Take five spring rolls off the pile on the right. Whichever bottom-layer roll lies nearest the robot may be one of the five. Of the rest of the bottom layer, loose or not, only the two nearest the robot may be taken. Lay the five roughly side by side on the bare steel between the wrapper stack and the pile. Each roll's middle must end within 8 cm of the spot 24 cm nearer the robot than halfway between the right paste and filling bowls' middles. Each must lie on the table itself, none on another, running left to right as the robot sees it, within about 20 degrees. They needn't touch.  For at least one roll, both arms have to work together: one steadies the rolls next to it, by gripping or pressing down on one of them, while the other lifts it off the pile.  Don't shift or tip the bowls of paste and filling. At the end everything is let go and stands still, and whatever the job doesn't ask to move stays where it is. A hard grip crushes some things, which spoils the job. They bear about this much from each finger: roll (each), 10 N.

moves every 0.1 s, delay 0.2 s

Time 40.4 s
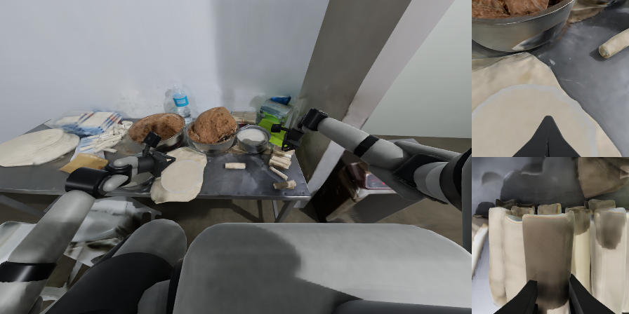C546 R556622374476597510537500593019e596559289 L436603343550553568581499441000e416578222

R452492492501491500500
R444495489501489500500
R442497488501489501500
R440500486501488501500
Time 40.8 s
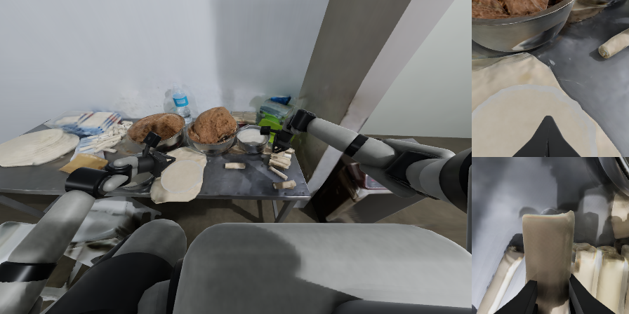C546 R541621370476597507528500596019e592559291 L436603343550553568581499441000e416578222

R441503486502489500500
R444507487502489500500
R447510488501490501500
R456515492502494500500
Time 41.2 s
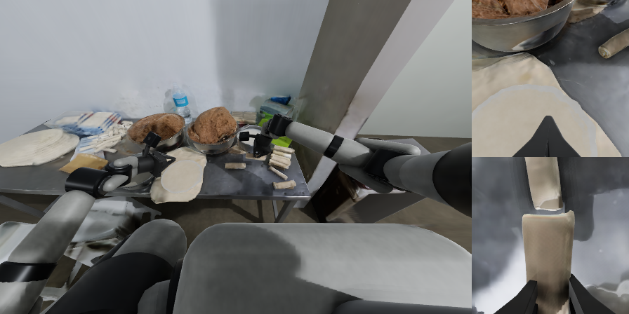C546 R518623363474597502512501599019e583561296 L436603343550553568581499441000e416578222

R459517493502496500500
R467521493
R476524494
R486522497
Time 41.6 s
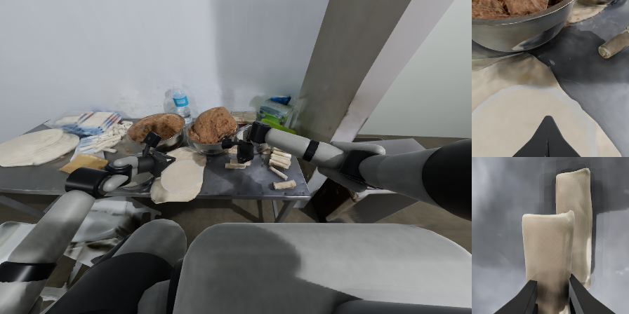C546 R501629359474597500503501600019e573565299 L436603343550553568581499441000e416578222

R492521499
R495515501
R496510501
R497505502502500501511
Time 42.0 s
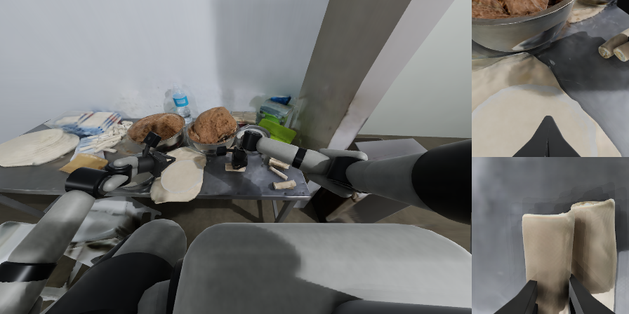C546 R496637357475597499504502600019e568569298 L436603343550553568581499441000e416578222

R498502502502500501511
R499501502502500501507
R499500503
R499500503
